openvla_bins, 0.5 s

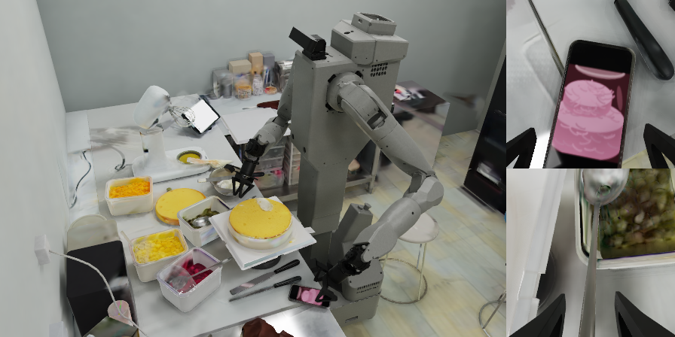R -63 109 1899, -36 93 -5, -56 -17 81, 40. L 233 437 1611, -58 64 51, 9 -57 81, 89. Camera 1321, 0 -83 -56

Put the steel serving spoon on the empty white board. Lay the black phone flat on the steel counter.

120 155 132 132 137 132 102 110 145 148 127 157 148 250
